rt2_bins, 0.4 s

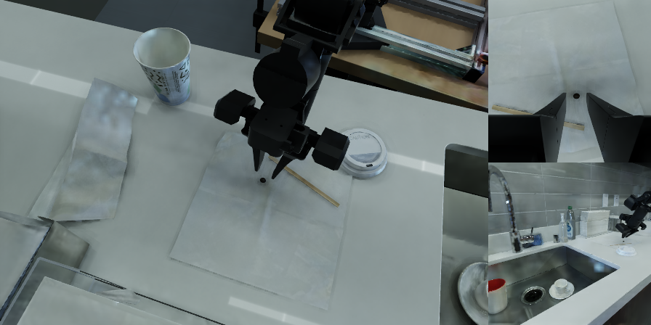R 484 -270 40, 43 -23 -87, -48 -87 -1, 24. Camera 720 -320 516, -46 3 -89, 3 100 2

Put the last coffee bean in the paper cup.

0 132 124 116 128 128 128 185
